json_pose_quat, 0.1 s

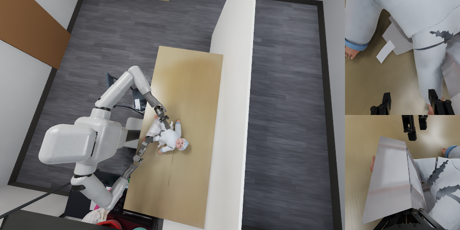R 270 56 110, 32 90 -31, 94 -34 0, 0. L 376 221 135, 14 -18 -97, -78 -62 0, 58. Camera 474 131 1166, -3 15 -99, 99 16 0
{"right": {"position": [0.270, 0.056, 0.110], "rotation": [0.338, -0.661, -0.467, -0.480], "gripper": 0.000}, "left": {"position": [0.376, 0.221, 0.135], "rotation": [0.053, 0.894, -0.433, 0.103], "gripper": 0.058}}

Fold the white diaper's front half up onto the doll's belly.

{"right": {"position": [0.281, 0.053, 0.118], "rotation": [0.340, -0.660, -0.467, -0.481]}, "left": {"position": [0.382, 0.226, 0.134], "rotation": [0.056, 0.882, -0.456, 0.108], "gripper": 0.031}}
